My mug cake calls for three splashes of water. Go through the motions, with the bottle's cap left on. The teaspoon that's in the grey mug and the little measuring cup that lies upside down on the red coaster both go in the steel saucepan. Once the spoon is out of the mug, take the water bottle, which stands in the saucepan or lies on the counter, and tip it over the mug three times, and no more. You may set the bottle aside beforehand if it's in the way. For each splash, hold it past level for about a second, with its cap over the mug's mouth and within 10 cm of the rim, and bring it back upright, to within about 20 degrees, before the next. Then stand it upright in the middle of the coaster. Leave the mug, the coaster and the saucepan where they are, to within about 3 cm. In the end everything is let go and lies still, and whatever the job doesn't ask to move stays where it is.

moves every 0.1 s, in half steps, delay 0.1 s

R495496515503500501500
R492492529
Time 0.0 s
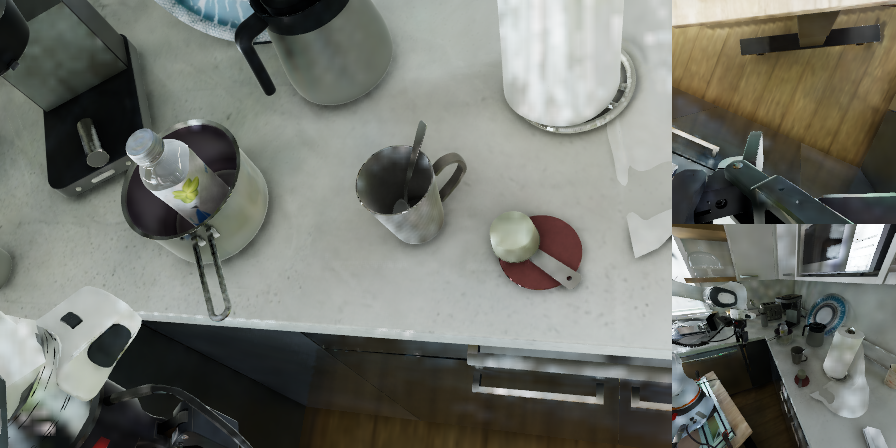C556 R416632260514597479403509476087e438541162

R477482570509500504500
R465472608516498507500
R453464646520498509500
R446458666521498511500
R440456679521498511500
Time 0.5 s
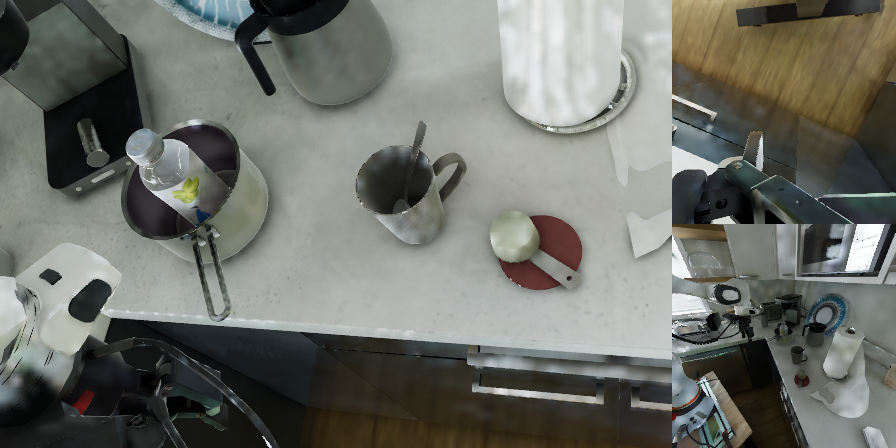C556 R411627277510599490403508476087e436540170

R439456685521498511500
R438456687519498512500
R437456688520498514500
R435456689520496514500
R436456691521496515500
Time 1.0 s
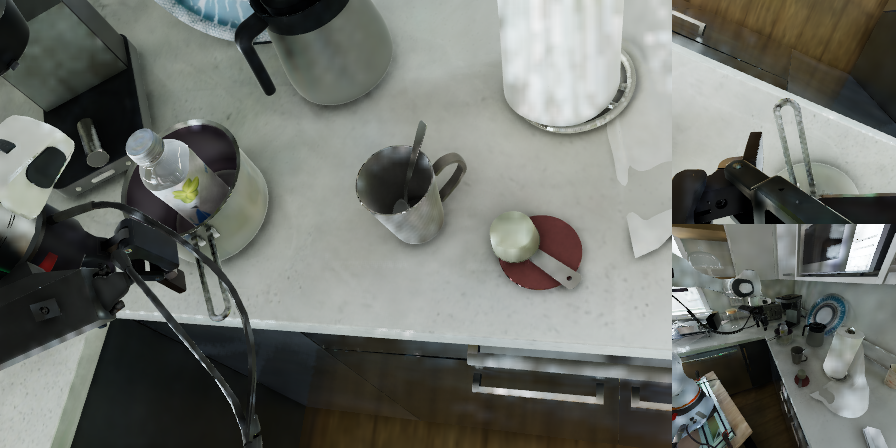C556 R400619311503600507403505476087e430540191

R436454691521494515500
R439454692523494514500
R442456682520494514500
R446458673519496512500
R458466638513496511500
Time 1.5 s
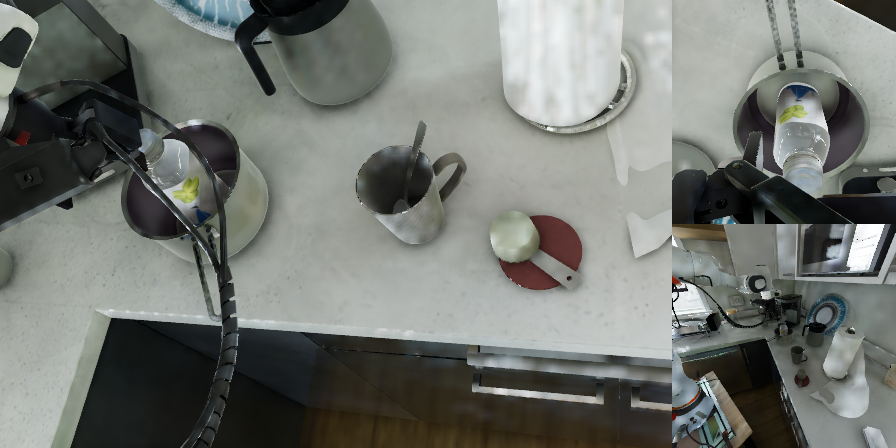C556 R390611341496598521403502475087e426544210

R466474610512496509500
R478482572507496508500
R488486545505496504500
R493486527
R497488518
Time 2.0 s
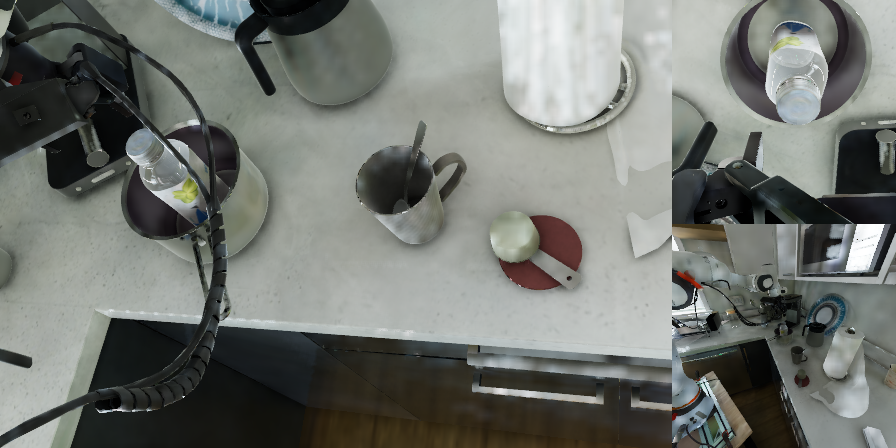C556 R386610350494597524403501474087e423548219

R498490513
R499492510
R499494510
R500498507
hold
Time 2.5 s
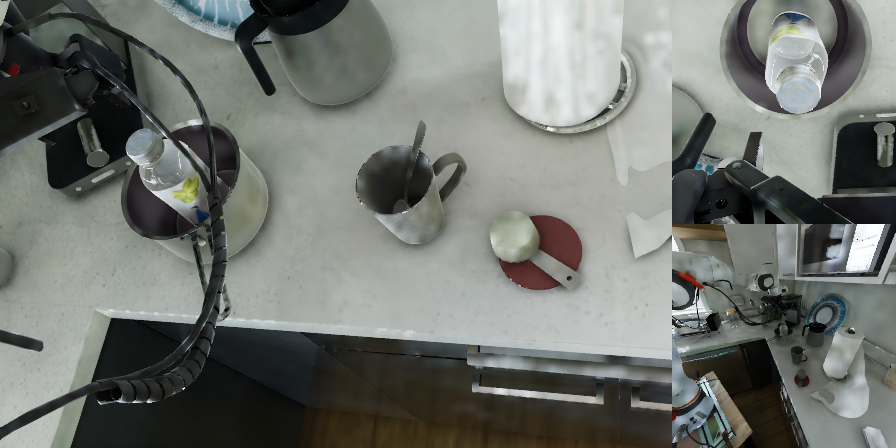C556 R386609352493596525404500473087e423548220

hold
hold
R500498496
R501498495
R501498495
R501500495
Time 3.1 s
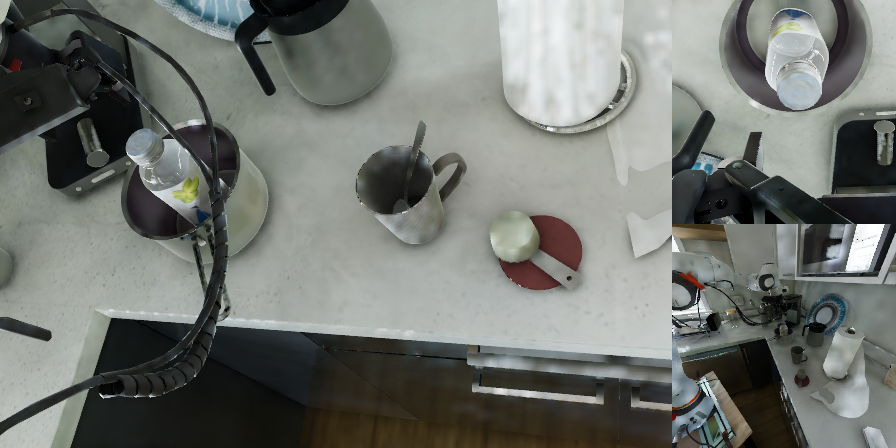C556 R386609353493597525404500473087e423548220

R500500496
hold
hold
R504510495500500500483
R509522495500502500483
R516556495500502500486
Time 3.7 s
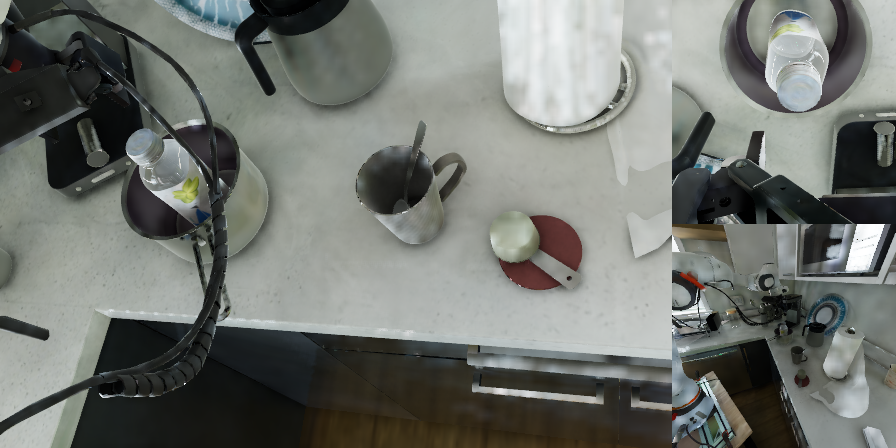C556 R386609352493597525404500473074e423548220

R521588496501504502500
R516598504
R512598509
R506574510
R502554511
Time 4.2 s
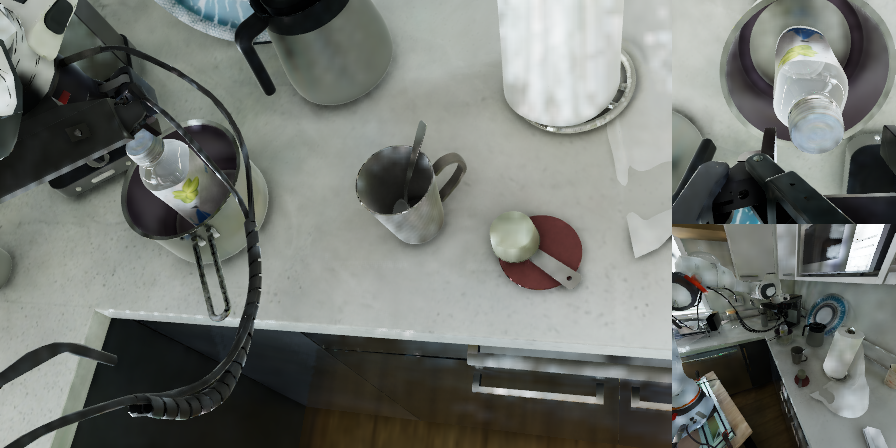C556 R389624352494597523403500474070e423549221

R501534509
R501524509
R501516509
R501512506
R501510506
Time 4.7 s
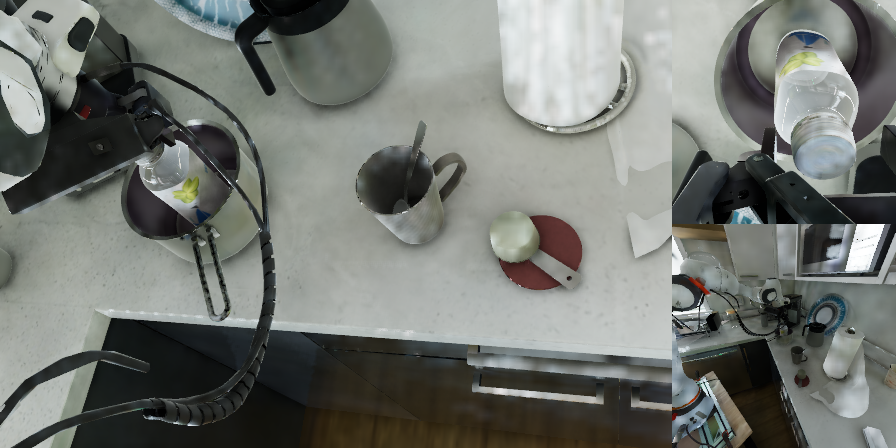C556 R389628353494597523403500474070e423550222

R501508506
R501508506
R501508506
R502508503
R500504500
hold
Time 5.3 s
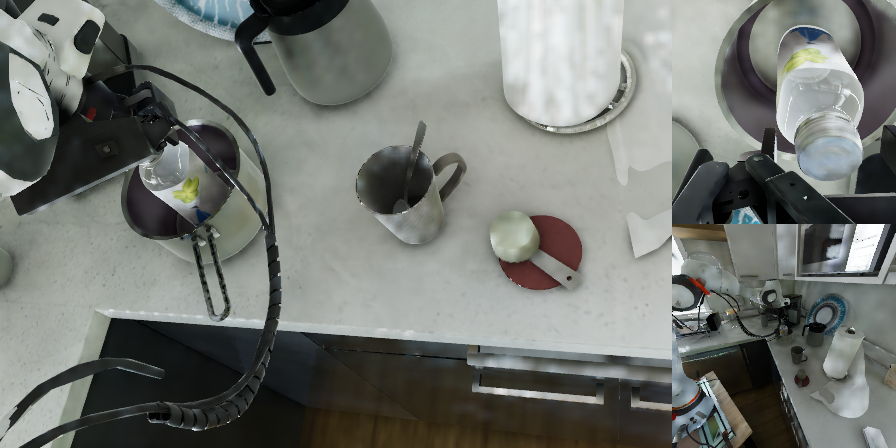C556 R389630354493597525403500475070e423550223

R498498497
R498496497
R498496497
R498496497
R501496497
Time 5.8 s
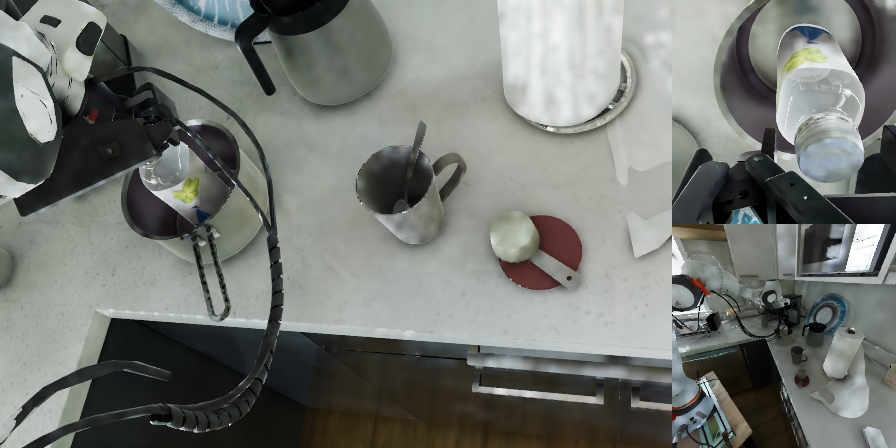C556 R389630354493596525403500474070e423550222

R501498497
hold
hold
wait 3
R500500500499500498460
R500498500499500498460
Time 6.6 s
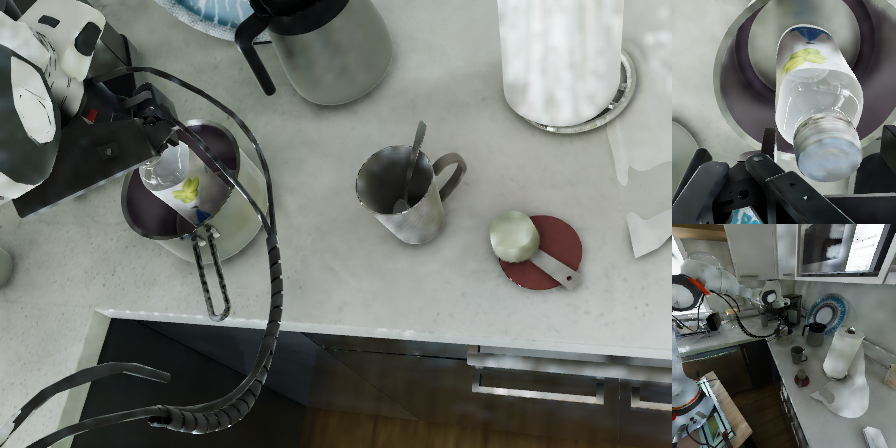C556 R389629354493596525403499474067e423549222

R500498500499500498460
R502498499499500498460
R502498499499500498460
R502498499499500498460
R502484499499500498460
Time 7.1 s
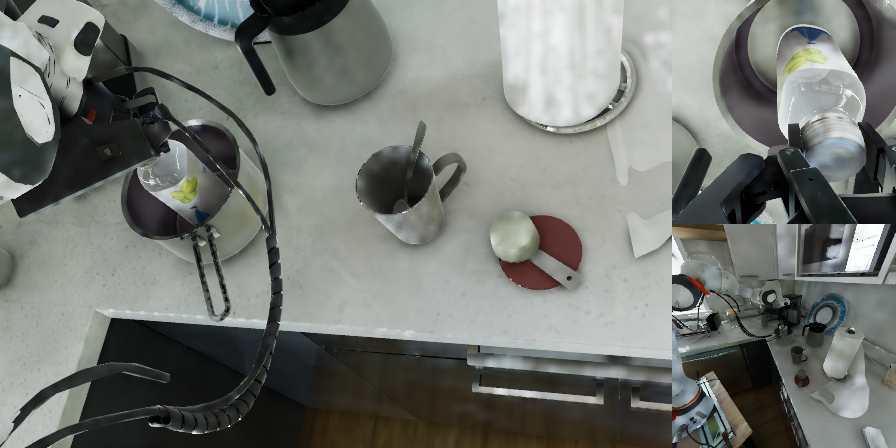C556 R389629354493597525403499474040e423549222

R502468499499500498460
R501422502
R500382504
R499346505
R499324505
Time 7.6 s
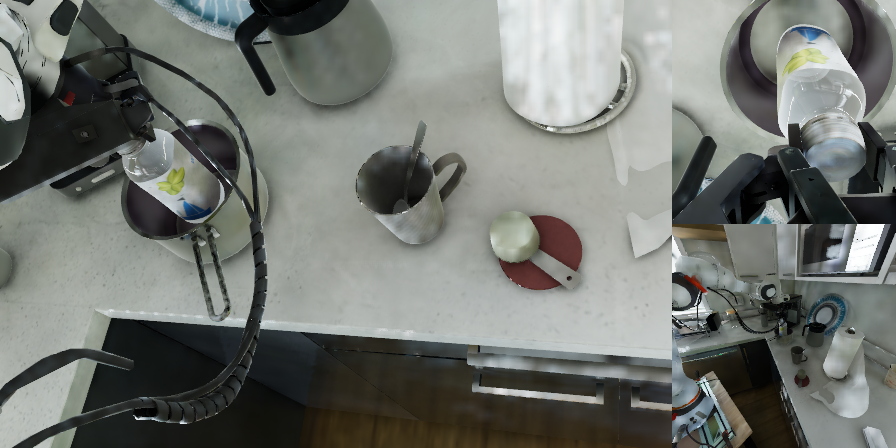C556 R389616353493597525403500474040e423549220

R470342497
R440366490
R392414477
R356452468
R340488464501506497490
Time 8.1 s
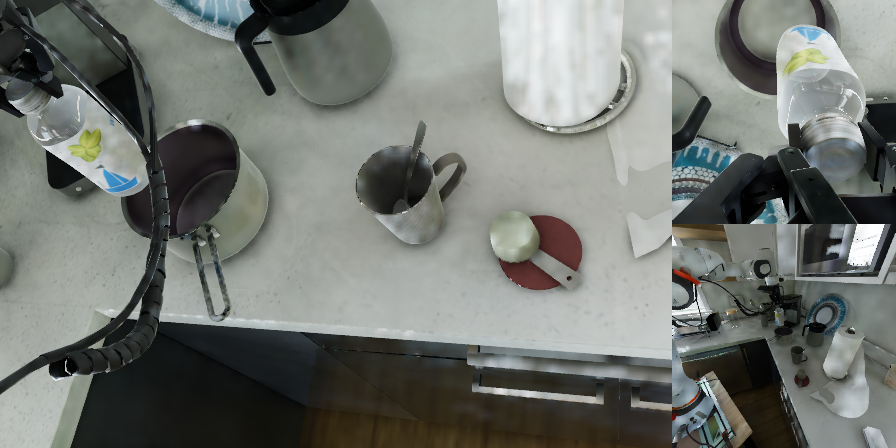C556 R377590346491597524404498472040e421548219

R337510466501506497490
R366556476501508497490
R396592486501508497490
R439636504502508496490
R471668513503508498490
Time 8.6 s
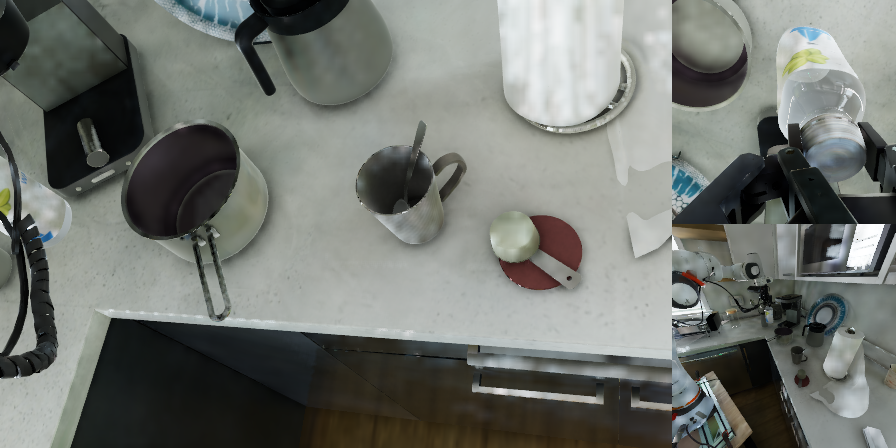C556 R351599338492597523404499472040e416549219

R490666515504506500490
R500652512504506500490
R503612510506506499490
R505578509506506499490
R505546509507506500490
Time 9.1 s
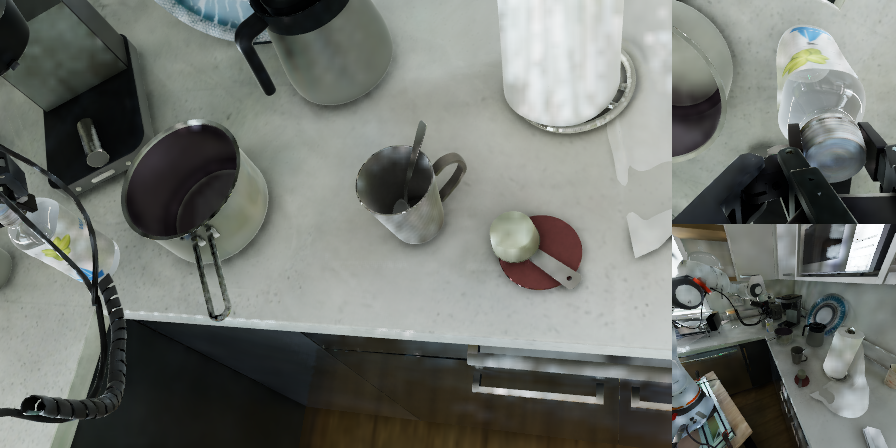C556 R350626338493597522404499472040e414550220

R505530511507506500490
R503520512507506500490
R504516514506504499490
R504510514506504499490
R504508514506504499490
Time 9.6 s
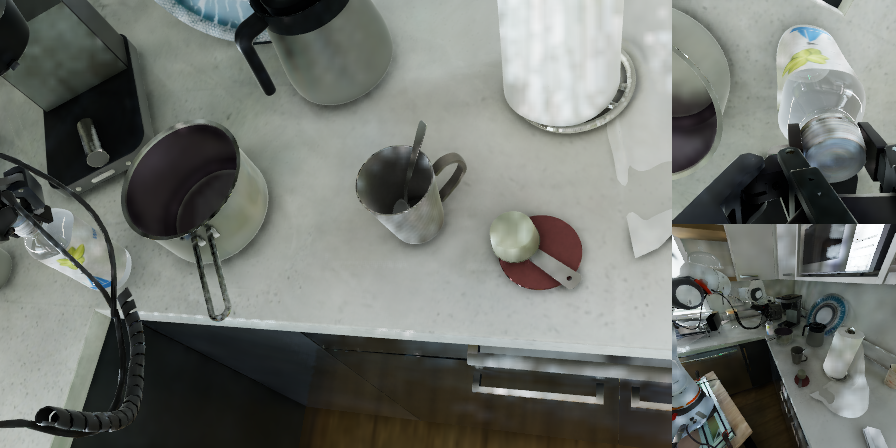C556 R350630338493597522404499473040e414550220

R502506515507504500490
R502506515507504500490
R503506512505506501490
R503504512504506500490
R503504510504504500490
R502502508
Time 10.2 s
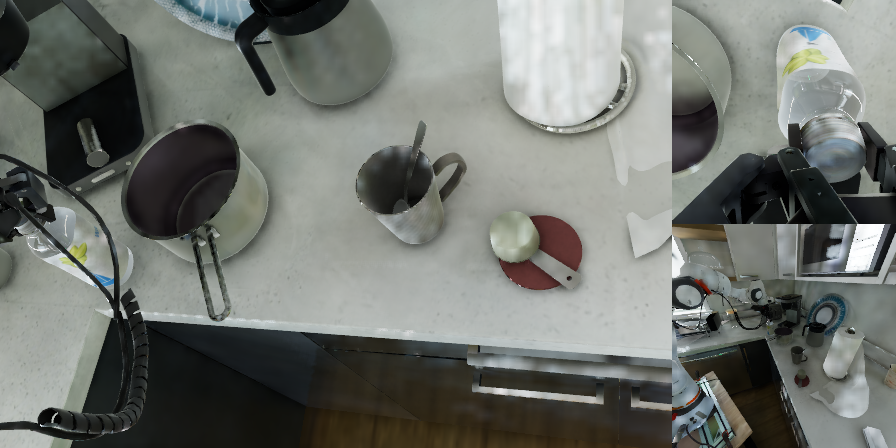C556 R350630339493597524403499474040e414550220

R500502504
hold
hold
hold
hold
R497500499500500500540
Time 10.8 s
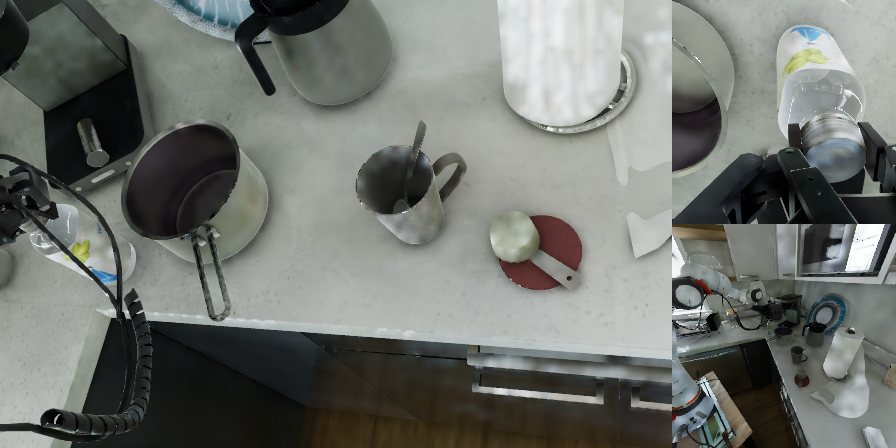C556 R350631340493597525403500475040e414550220

R497500499500500500540
R498498501500500500540
R500498500500500500539
R501484502500500500530
R501468502500500500521
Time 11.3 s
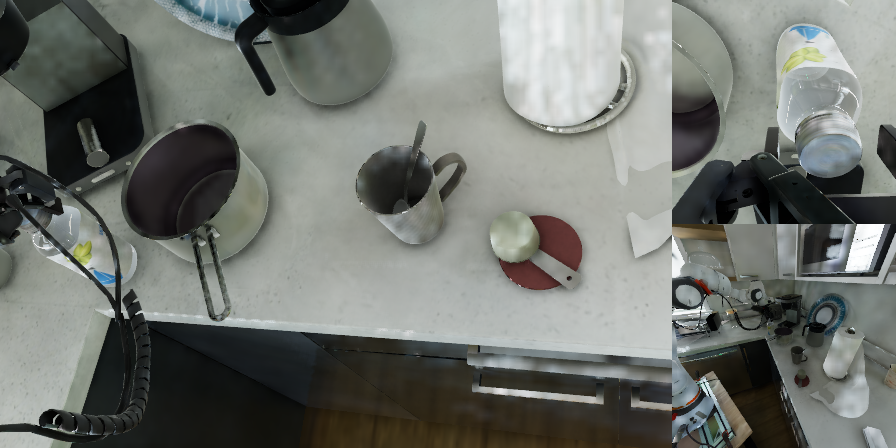C556 R350631340493597525403500475076e414550220

R513434499500500500511
R527406495497498499500
R575414485496494498500
R616434476495490499500
R655478469493484500500
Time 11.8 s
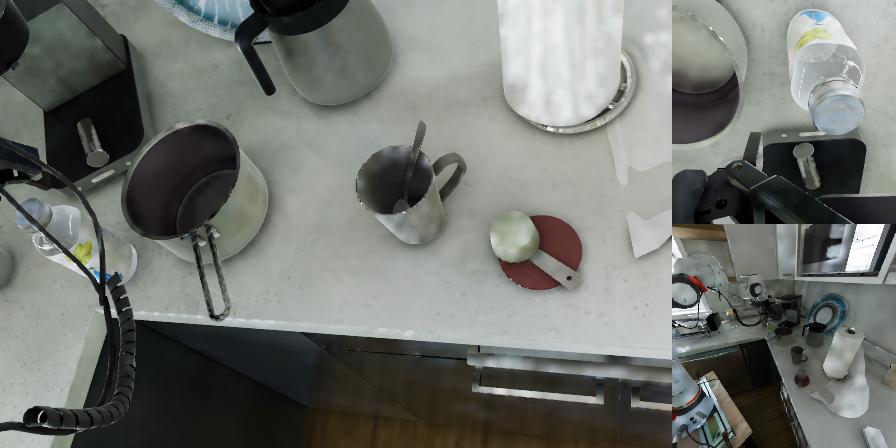C556 R357618341494596528403501475087e417548216

R674514460491480501500
R682536453491478501500
R676542451492476502500
R671542450495474503500
R666540450496472505500
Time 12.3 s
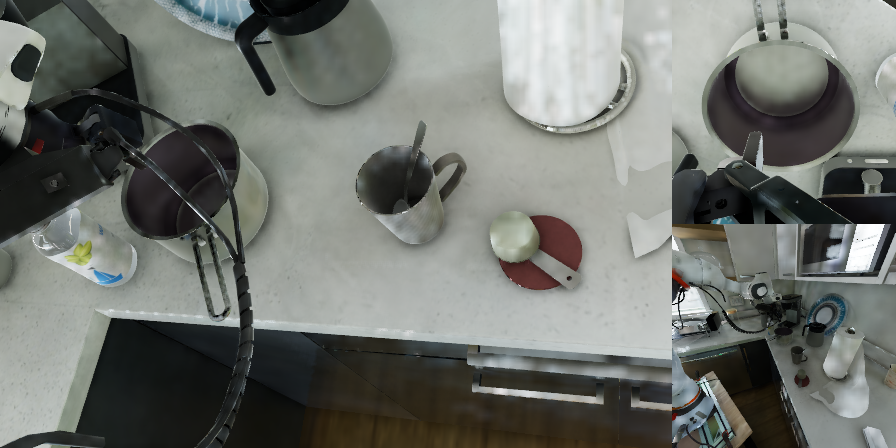C556 R393622338494597523406502465087e426543208

R664538454499472505500
R662536455499472505500
R662536458499470505500
R659536462499470505500
R660536466500472504500
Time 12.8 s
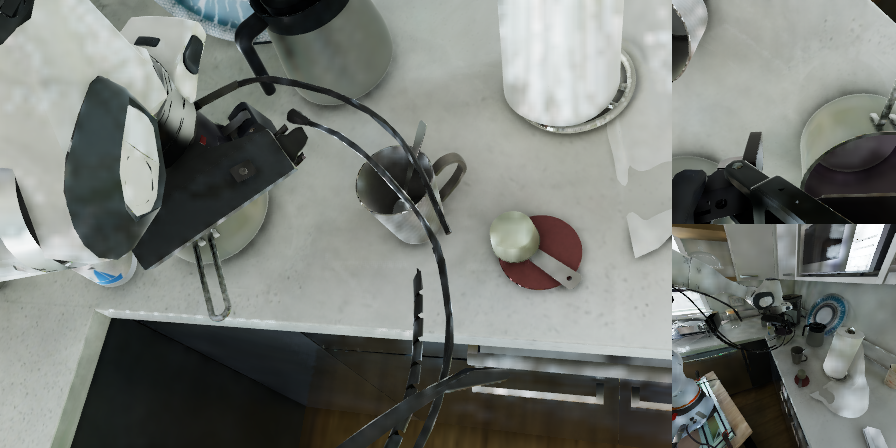C556 R427630332491598519412501452087e433541202

R659534469500472504500
R657534473500472504500
R656534475500472504500
R658538479500474504500
R657540482499476505500
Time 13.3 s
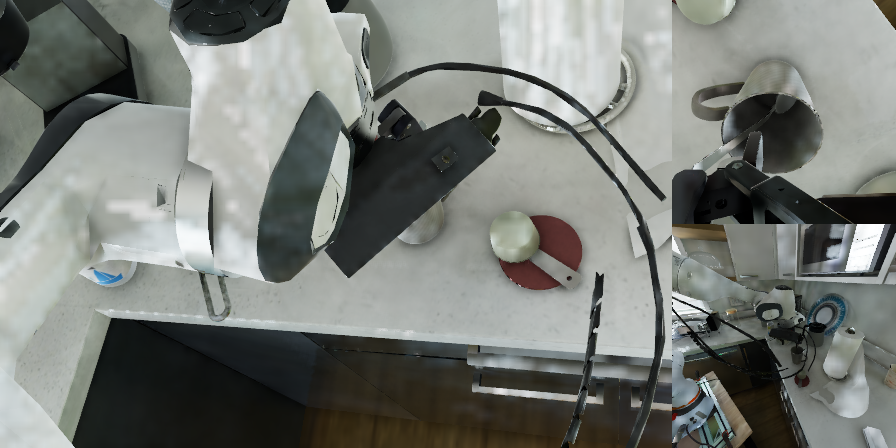C556 R461636326490598517420502440087e438541203

R650540486499478505500
R640534492499480505500
R604524502499484505500
R572516507499488505500
R532506514500490507500
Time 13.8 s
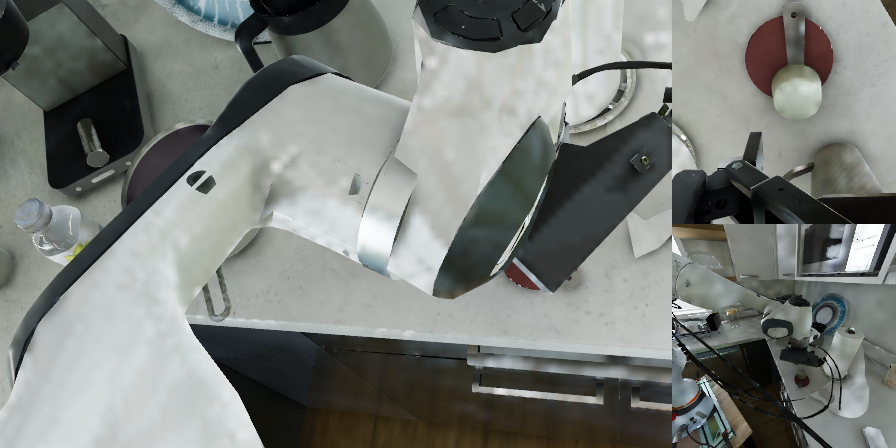C556 R489643321489598516424502434087e442543208

R507500515500492507500
R495496515500492507500
R491494512500492507500
R492494510500494507500
R492496510500494507500
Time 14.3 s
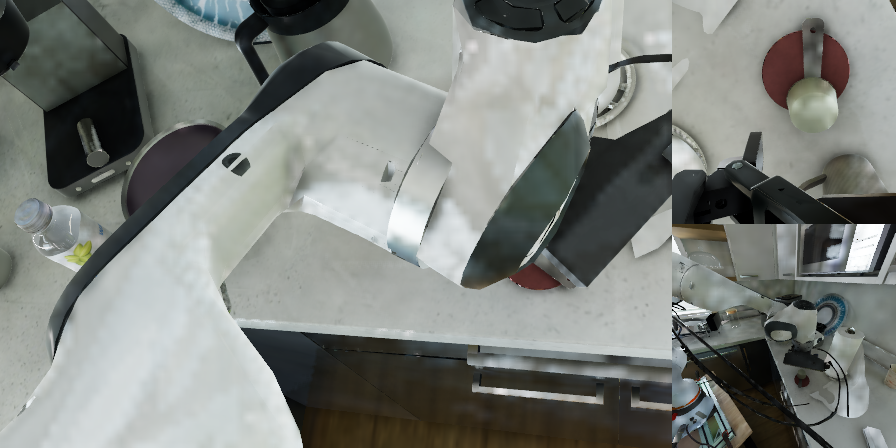C556 R490644322489598515426502433087e443544211

R495498510500496507500
R498500508
R500500504
hold
hold
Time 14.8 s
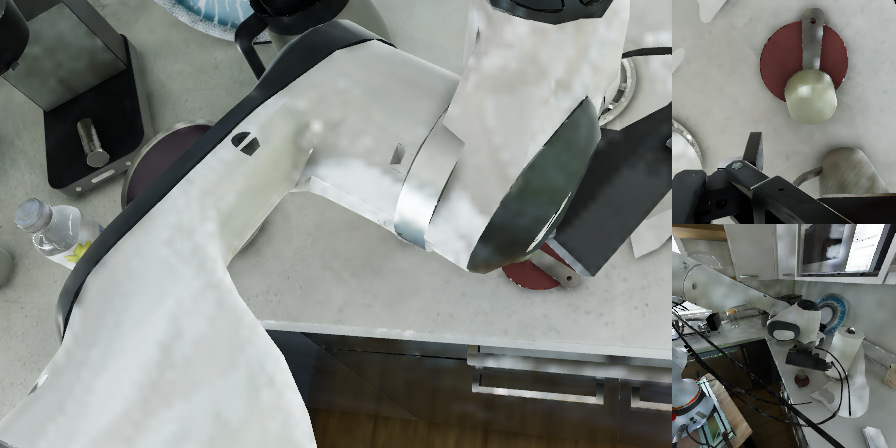C556 R490644323485598514427499432087e443545212

hold
hold
hold
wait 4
R497510499500500500487
R496520500500500500487
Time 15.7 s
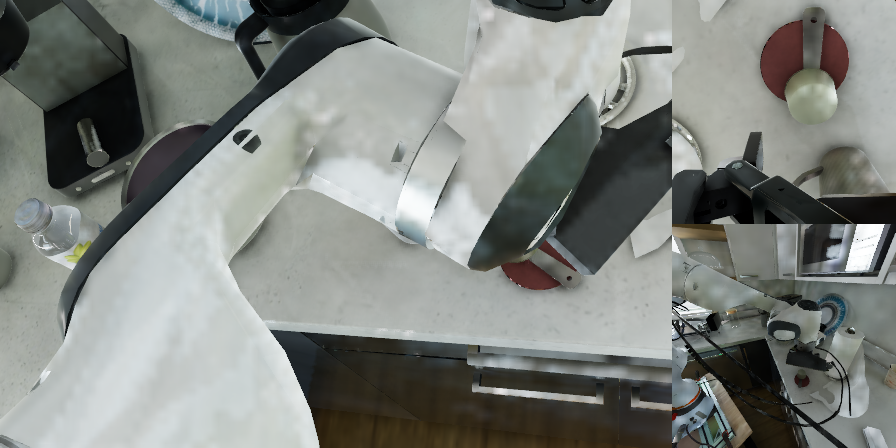C556 R490644323485598514427499432084e443545213

R490548503500500500490
R488578507
R488602512
R490614515
R493602516
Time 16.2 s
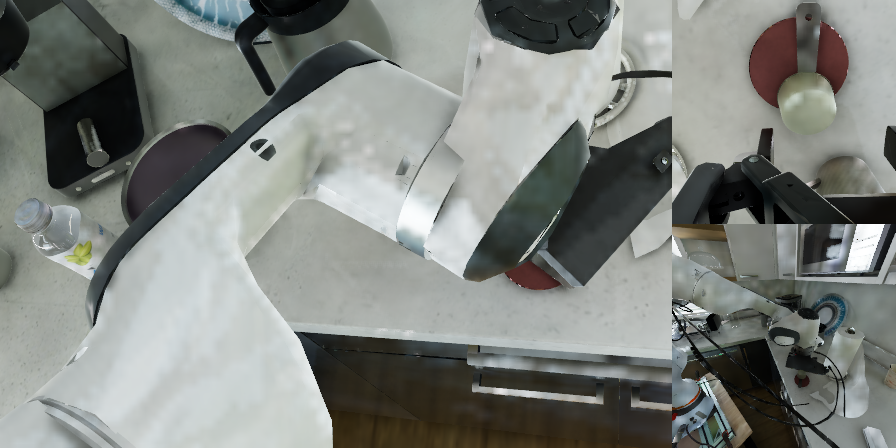C556 R487655324484598513427497432074e443547217

R498584515
R501558513504500495500
R503540510504500495500
R504528507505500497500
R503522505505500497500
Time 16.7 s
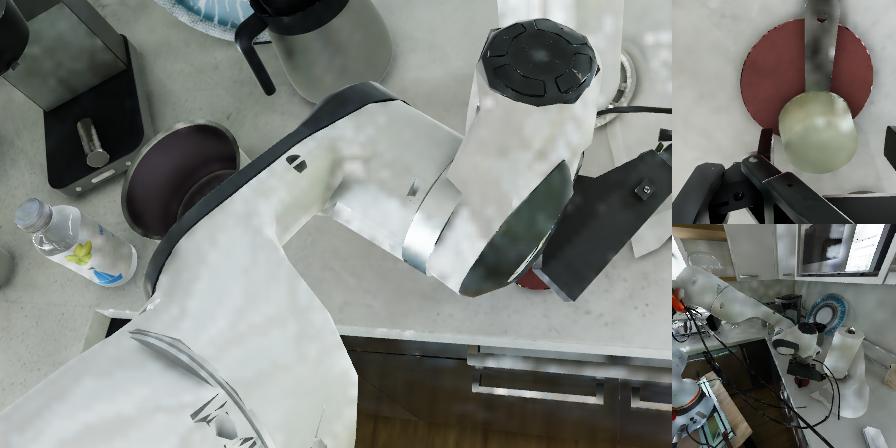C556 R485666326484598513427497432074e444550222

R505516504505500497500
R505514504504500495500
R505512501504500495500
R505510501504500495500
R505510501504500495500
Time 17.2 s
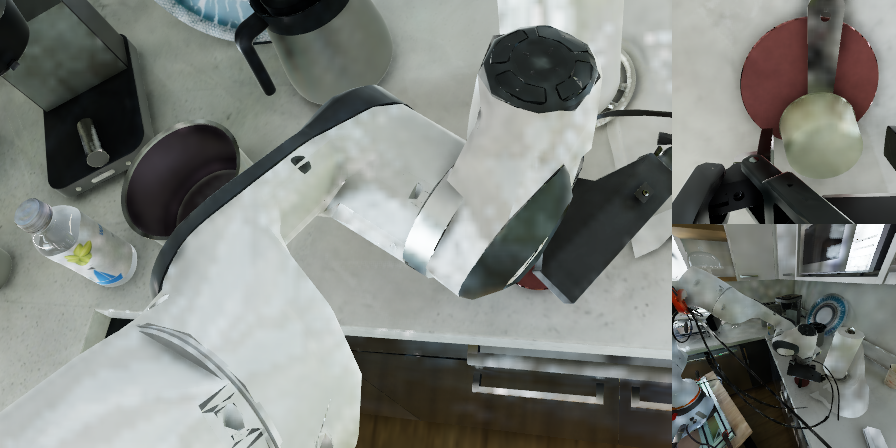C556 R485667326484598513427497432074e444550223

R505510501
R503508501
R500506500
hold
hold
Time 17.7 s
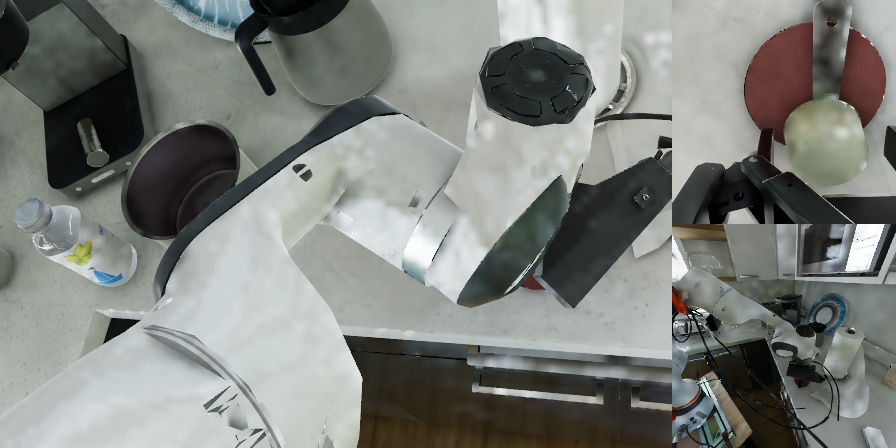C556 R486668326486598515427500432074e444550223

hold
hold
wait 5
R500496500500500500460
R500496500500500500460
R502496499500500500460
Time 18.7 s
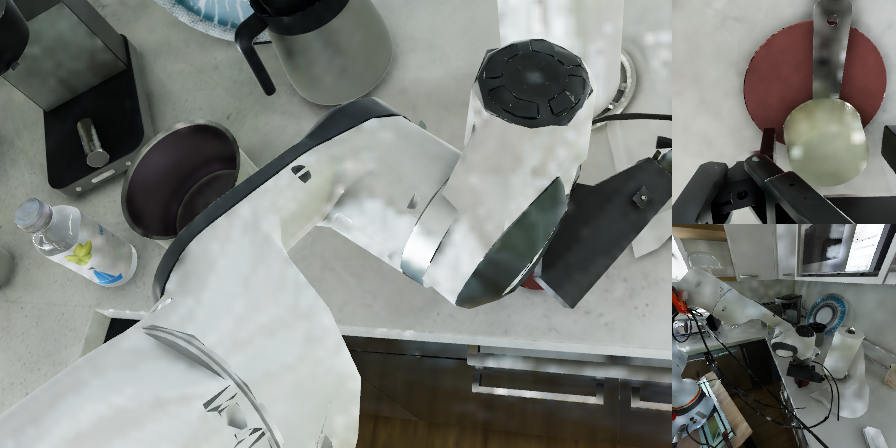C556 R486668327486598515427500432061e444550223

R502496499500500500460
R502496499500500500460
R502496499500500500460
R499480498500500500460
R499466498
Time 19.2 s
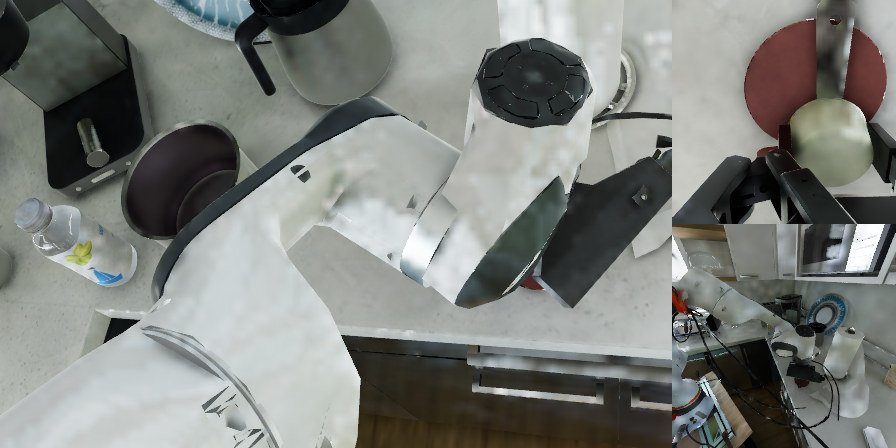C556 R486668327486598515427500432052e443549222

R488422503498506501490
R478384502498510501490
R459346506496520500490
R448326506495528499490
R429326510493536500490
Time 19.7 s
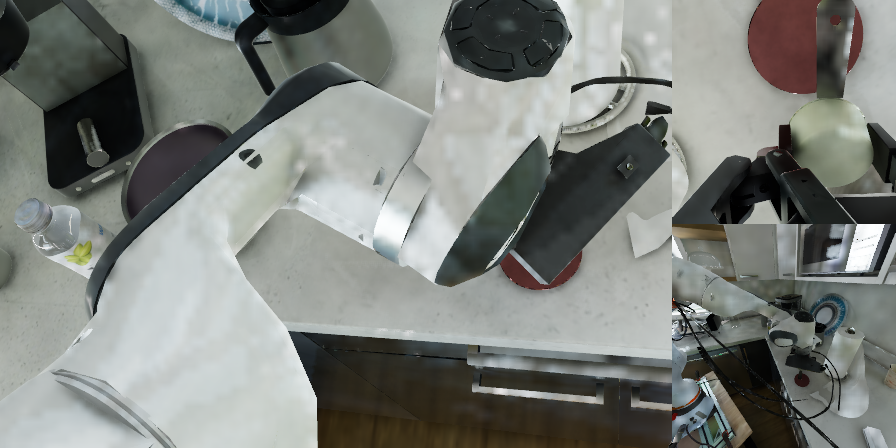C556 R481648330486597519423501437052e442546215

R417336513493542500490
R391378524492546498490
R366416534491550496490
R347460544491552496490
R338488549491552496490
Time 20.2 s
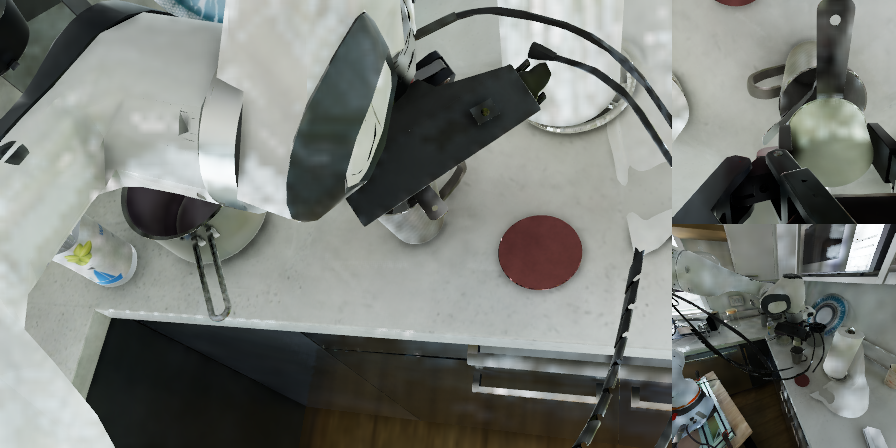C556 R457623336489597522409499459052e437542206

R340504553492554495490
R345508561494554494490
R348514569496554493490
R347518576498554492490
R348536581499550494490
